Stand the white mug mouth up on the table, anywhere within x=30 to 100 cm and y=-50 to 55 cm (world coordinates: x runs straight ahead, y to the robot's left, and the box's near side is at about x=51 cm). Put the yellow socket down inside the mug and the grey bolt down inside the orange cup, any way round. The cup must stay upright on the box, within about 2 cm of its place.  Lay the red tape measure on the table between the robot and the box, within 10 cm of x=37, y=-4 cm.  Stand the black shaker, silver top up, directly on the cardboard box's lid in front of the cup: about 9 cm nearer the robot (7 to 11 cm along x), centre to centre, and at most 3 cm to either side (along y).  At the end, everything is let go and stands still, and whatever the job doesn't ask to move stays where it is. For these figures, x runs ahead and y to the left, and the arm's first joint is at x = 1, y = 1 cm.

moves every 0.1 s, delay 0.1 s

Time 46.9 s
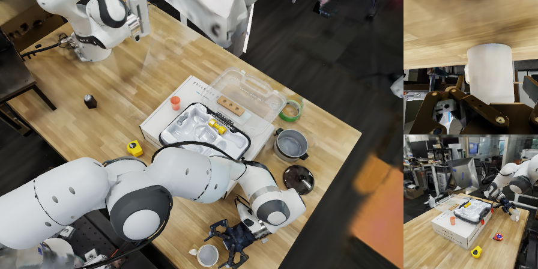C563 R507740256424549458548500412089e462641283

R511436524512492500500
R506443529517488501500
R502453531520486501500
R501463530521484500500
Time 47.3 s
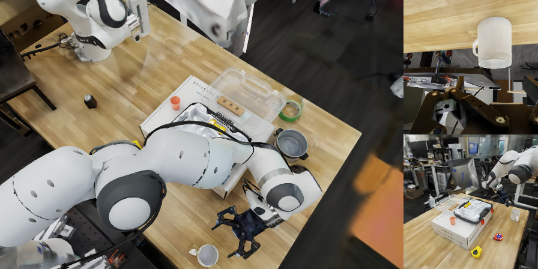C563 R512722264427556460554510416089e460627287

R499471529522484499500e480449517
R499475529523484499500
R498476530524485498500
R499477531525486498500
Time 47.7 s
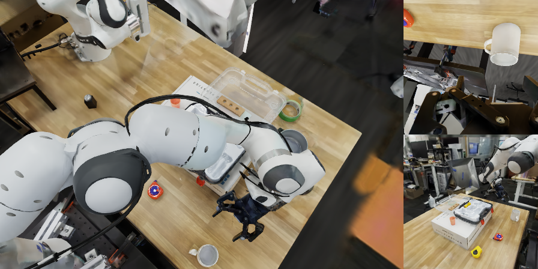C563 R514713274435566462566525429089e455613291

R499477534525486498500
R500478535526487498500
R501480536526486498500
R501481536526486498500
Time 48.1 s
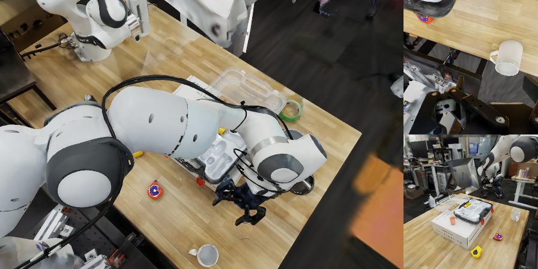C563 R515706284441575470576538447089e450602292

R502483536526486498500
R502484536525486498500
R503486537525486497500
R504488537526486497500
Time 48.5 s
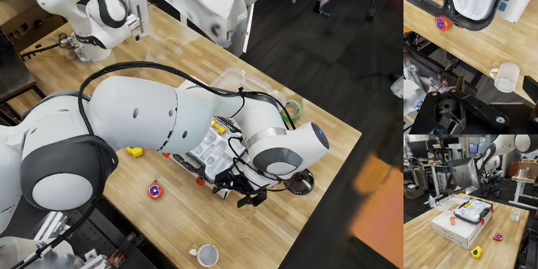C563 R516701294446582481583547469089e447593290

R504489537526487497495
R505490536526487498495
R505491535525487498491
R506493535525486497495
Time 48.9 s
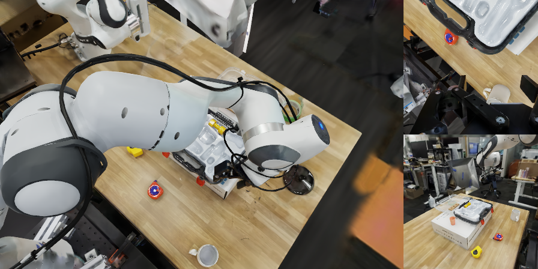C563 R517698306450587495587549492084e445588288

R506495536525486497491
R506496537525486497495
R507498537525486497491
R507499537525486497495
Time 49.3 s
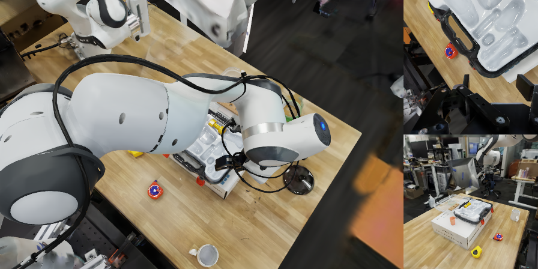C563 R518696317452587509587546516074e445587285

R508501537525486497491
R509501538525486497495
R511502538525486496490
R513503538525486496494
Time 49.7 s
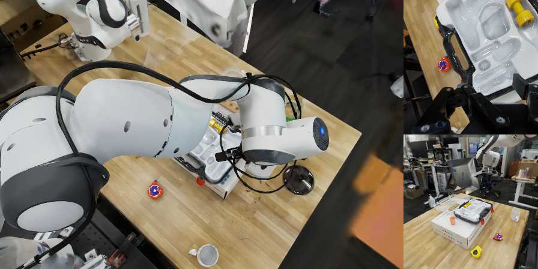C563 R518696328452584524584537539064e446587283

R515505539525486496490
R516508539524486497495
R517510537523487497491
R517510533520488497495
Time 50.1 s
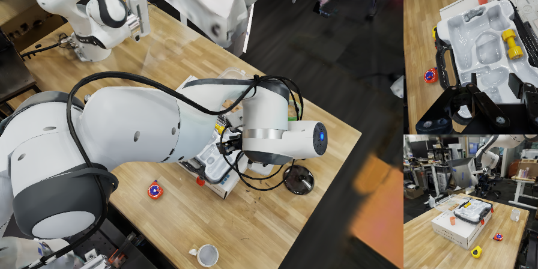C563 R518695340451579537579523557053e449589282

R515509528518490498500
R514507519512493499500
R512505515511494500495
R511504513510494500495
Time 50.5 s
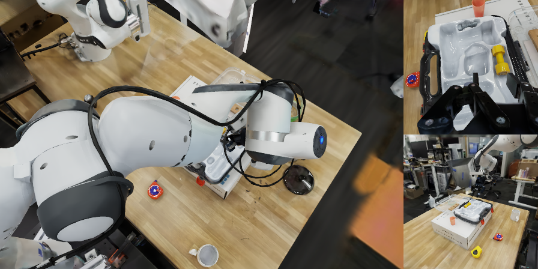C563 R520697348449574545574511566048e452594282

R509503513509494501500
R509503512509494501500
R508503511508494501500
R508504510508494501500
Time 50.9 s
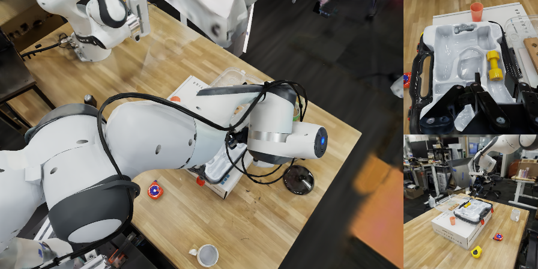C563 R521697351448571548571505570043e454597281

R508504510508495501500
R508504507507496501500
R507503504505497502500
R506503501503497502500
